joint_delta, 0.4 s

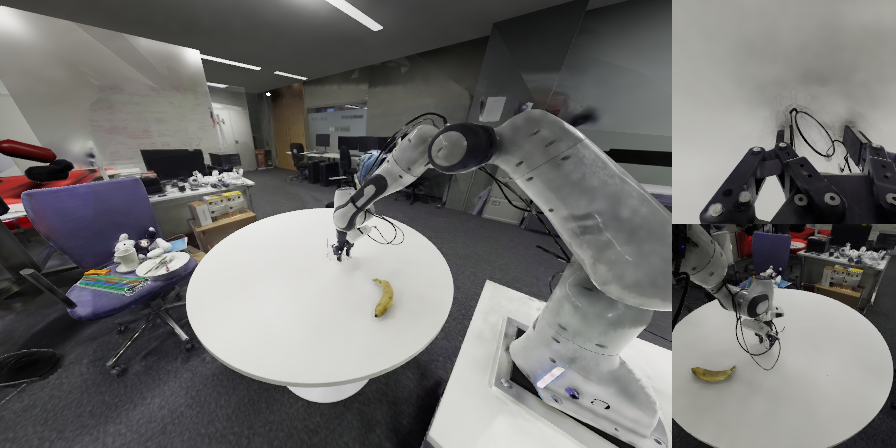R joints -7 50 4 -91 -5 141 0, 686 -41 12, 0 0 -100, 1 100 0, 55. Camera 168 542 571, 63 -64 -44, -72 -70 0

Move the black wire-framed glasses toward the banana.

R495491505481494510478508
